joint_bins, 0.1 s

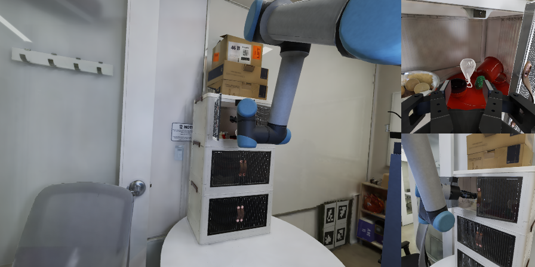R joints -189 -31 106 -247 -112 3, 702 -72 682, 84 -52 -15, -52 -85 0, 48. Camera -68 461 628, 94 -35 -3, -35 -94 6

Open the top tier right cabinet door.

127 127 131 125 129 128 144
